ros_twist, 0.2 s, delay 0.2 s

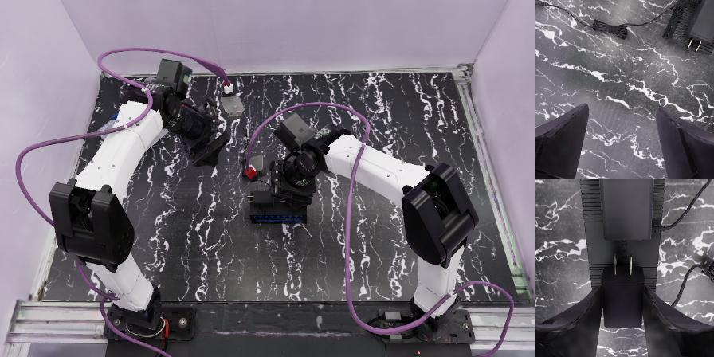R 277 -17 83, -1 41 -91, 100 0 -1, 34. L 351 172 179, 20 -52 -83, -93 -37 0, 61. Camera -171 13 959, 50 3 -87, 1 -100 -3

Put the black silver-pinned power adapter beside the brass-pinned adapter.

right_twist: {linear: {x: -0.002, y: 0.000, z: -0.003}, angular: {x: 0.00, y: 0.00, z: 0.00}}
right_gripper: {position: 0.000}
left_twist: {linear: {x: 0.000, y: 0.000, z: 0.000}, angular: {x: 0.00, y: 0.00, z: 0.00}}
left_gripper: {position: 0.061}
